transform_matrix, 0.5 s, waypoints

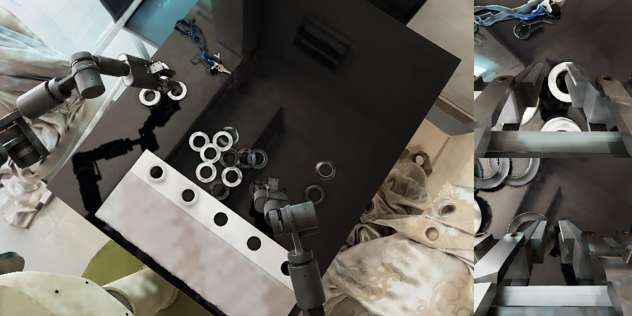R 532 -151 18, 30 16 -94, 47 -89 0, 15. L 641 308 49, 47 -31 -83, -55 -84 0, 29. Camera 365 -145 1202, 16 11 -98, 58 -82 0
right matrix: 0.833 0.466 0.300 0.532 0.437 -0.885 0.160 -0.151 0.340 -0.002 -0.941 0.018; gripper: 0.015
left matrix: 0.694 -0.546 0.470 0.641 -0.452 -0.838 -0.306 0.308 0.561 -0.001 -0.828 0.049; gripper: 0.029

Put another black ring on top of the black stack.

right matrix: 0.832 0.467 0.300 0.532 0.438 -0.884 0.160 -0.151 0.340 -0.002 -0.941 0.023; gripper: 0.000
left matrix: 0.693 -0.546 0.470 0.641 -0.453 -0.838 -0.306 0.308 0.561 -0.001 -0.828 0.049; gripper: 0.030
